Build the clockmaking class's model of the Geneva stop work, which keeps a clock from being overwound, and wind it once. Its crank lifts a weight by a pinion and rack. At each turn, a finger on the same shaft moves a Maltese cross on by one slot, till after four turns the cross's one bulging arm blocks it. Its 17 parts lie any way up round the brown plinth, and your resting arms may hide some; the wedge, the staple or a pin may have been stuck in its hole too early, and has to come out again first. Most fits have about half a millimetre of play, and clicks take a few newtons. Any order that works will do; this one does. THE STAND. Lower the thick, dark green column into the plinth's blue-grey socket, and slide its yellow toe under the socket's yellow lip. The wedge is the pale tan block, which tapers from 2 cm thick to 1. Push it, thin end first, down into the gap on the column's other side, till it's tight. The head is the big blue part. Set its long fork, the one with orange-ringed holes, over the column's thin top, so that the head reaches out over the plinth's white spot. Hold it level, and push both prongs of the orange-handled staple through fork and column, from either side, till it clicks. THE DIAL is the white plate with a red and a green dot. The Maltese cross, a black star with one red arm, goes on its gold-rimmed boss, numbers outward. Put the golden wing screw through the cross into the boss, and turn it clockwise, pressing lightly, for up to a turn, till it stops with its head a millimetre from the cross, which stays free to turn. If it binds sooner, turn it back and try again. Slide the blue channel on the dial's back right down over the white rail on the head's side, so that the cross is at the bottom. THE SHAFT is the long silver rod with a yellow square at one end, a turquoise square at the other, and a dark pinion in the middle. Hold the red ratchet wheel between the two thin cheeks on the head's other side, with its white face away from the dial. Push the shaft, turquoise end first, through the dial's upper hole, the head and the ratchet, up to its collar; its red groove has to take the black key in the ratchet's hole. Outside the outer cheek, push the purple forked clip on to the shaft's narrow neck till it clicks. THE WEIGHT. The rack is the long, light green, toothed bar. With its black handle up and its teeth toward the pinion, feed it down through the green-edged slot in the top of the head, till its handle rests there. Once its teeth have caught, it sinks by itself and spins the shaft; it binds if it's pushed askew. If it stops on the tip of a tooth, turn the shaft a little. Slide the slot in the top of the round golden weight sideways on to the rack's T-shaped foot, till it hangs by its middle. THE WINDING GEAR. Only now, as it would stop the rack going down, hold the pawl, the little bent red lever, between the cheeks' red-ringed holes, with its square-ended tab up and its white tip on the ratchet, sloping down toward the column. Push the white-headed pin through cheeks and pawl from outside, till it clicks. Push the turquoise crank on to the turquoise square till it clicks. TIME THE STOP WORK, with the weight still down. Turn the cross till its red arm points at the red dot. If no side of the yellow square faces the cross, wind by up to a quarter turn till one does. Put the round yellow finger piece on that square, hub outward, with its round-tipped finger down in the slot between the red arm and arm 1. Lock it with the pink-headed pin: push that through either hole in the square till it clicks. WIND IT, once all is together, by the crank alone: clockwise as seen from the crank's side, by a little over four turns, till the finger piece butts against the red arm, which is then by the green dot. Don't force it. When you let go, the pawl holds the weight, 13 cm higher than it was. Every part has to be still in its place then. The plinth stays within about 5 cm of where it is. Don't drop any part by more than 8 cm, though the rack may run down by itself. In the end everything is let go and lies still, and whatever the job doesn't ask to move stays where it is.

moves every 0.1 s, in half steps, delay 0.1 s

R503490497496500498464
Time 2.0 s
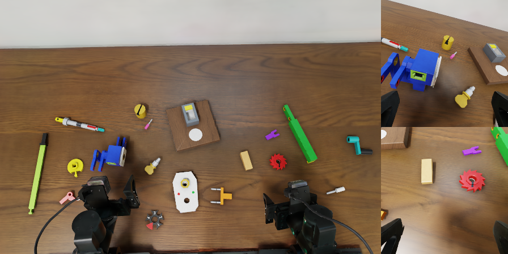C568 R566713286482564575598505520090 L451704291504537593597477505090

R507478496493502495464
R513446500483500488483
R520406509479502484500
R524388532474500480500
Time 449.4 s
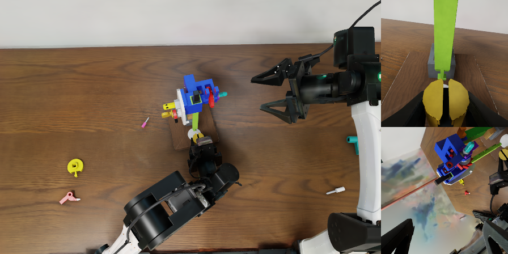C568 R538645327418553519539578450069 L507723329476521595596495526036

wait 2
L497504500498500501490
L496506501497500503490
L493508504495500504490
L493508504494500505490
L494508505495500504490
L495506504497500503490
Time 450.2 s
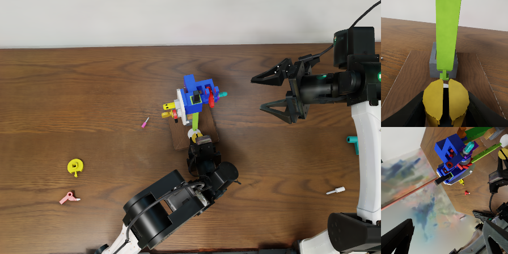C568 R538645327418553519539578450069 L506724329475523594596497526036

L497504505
L496502508
L498502504
hold
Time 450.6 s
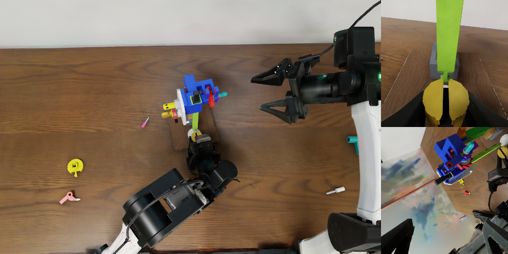C568 R538645327418553519539578450069 L505724331475523594596497526036

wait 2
L500502503
L498502504
L498502507
L498502507
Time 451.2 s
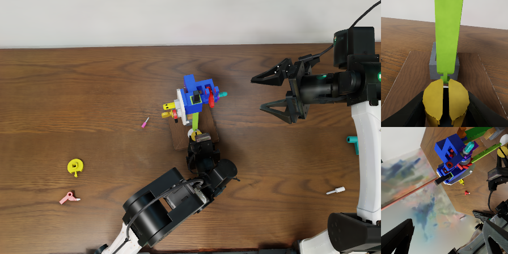C568 R538645327418553519539578450069 L505724331475524594596498526036

L498500507
L498498507501498502490
L498498507
L498498507
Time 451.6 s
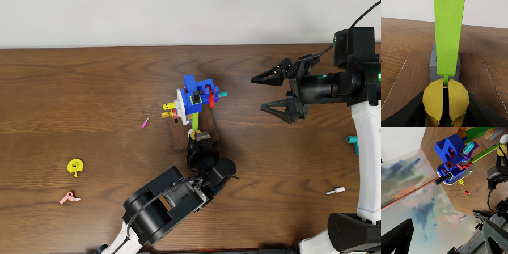C568 R538645327418553519539578450069 L505725332475524594596499526036

L496498508
L496498508
L496498508
L498498507
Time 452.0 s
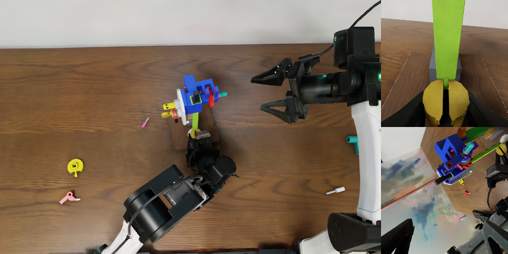C568 R538645327418553519539578450069 L504725333474523594596500527036

L499498506
hold
hold
hold
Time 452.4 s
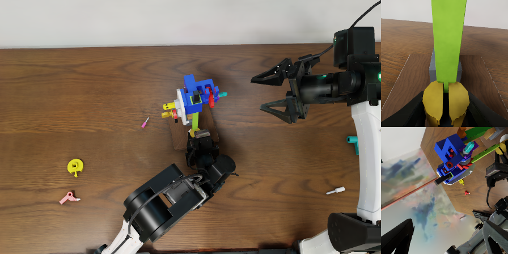C568 R538645327418553519539578450069 L504725334474523594596500527036

hold
L500498503
L499500506
L499500508503500500490
L498500510
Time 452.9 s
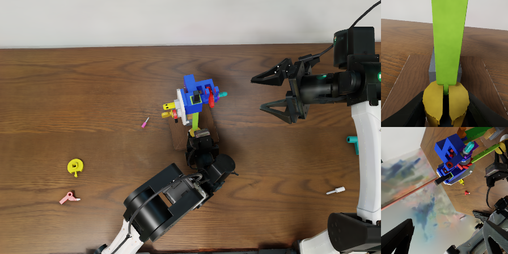C568 R538645327418553519539578450069 L504724335474523594596499527036

L498502510
L498500510
L499500508503502500490
L499500508
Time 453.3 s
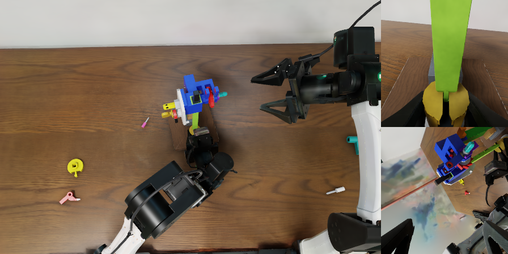C568 R538645327418553519539578450069 L504724337474521594596497527036

L498504504
hold
hold
hold
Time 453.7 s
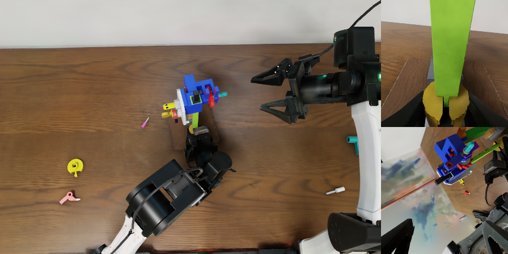C568 R538645327418553519539578450069 L503725337474521594596498527036

L500500500500502500526
L500500500500502500526
L500502500498500501521
L500504497
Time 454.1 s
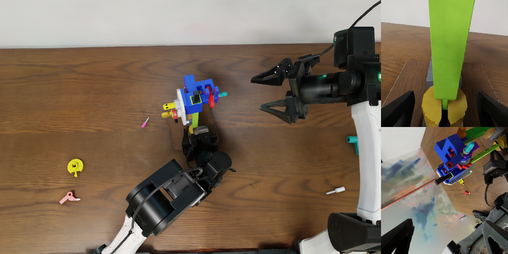C568 R538645327418553519539578450069 L504724338474520595596497527060

L500504497
hold
hold
hold
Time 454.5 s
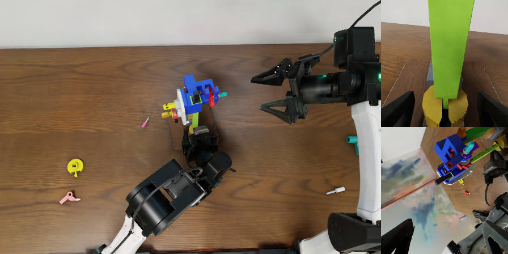C568 R538645327418553519539578450069 L503724337474520594596498527060

hold
hold
hold
R516510500500502497472 L503498497
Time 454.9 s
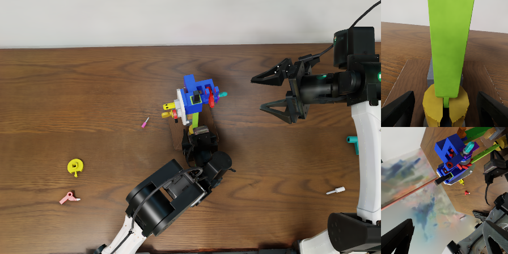C568 R538645327418553519539578450069 L503725337474521594596499527060

R528518500498506494472 L506498495
R563546495494514487487 L505498491
R596570491492520481500 L504494489
R618586481490524472500 L506492482
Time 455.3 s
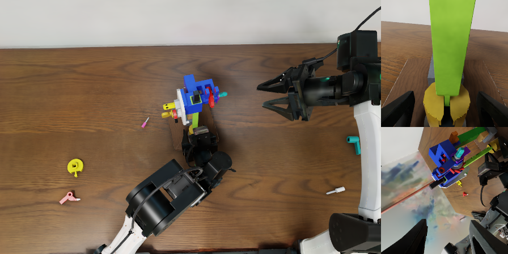C568 R545651327421557522538574444042 L504725337474521594596499527060

R625590473490524469500 L507490474
R626594464486522467500 L508486465
R628598460482520468500 L504480458
R627600453477518469500 L505472447
